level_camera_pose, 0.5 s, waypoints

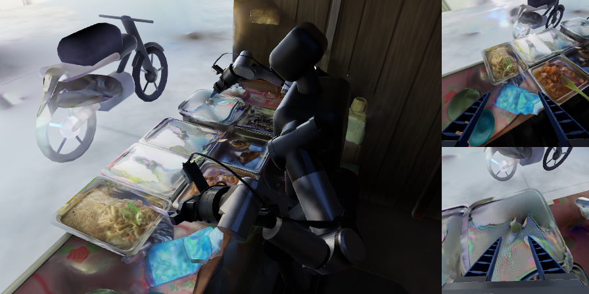R -29 739 1538, -50 77 41, 64 0 77, 58. L -101 637 614, -56 57 60, 75 4 65, 101. Camera 926, 0 58 82, 100 0 0
R493685635450577541564500577058 L475659403444557560575504565101

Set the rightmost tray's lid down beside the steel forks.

R485698642451577541565501576058
